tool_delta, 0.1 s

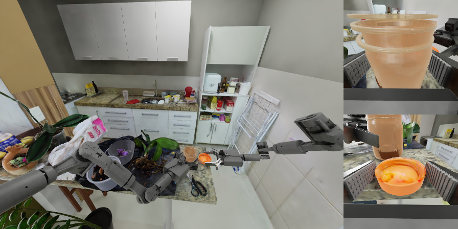R 211 577 517, -97 20 16, 16 0 99, 78. L 118 547 505, 60 21 78, 79 0 -61, 77. Base. Camera 594, 0 47 88, 100 -1 0

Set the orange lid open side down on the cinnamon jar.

R500501500500500500503 L500500500500500500490 B500500500
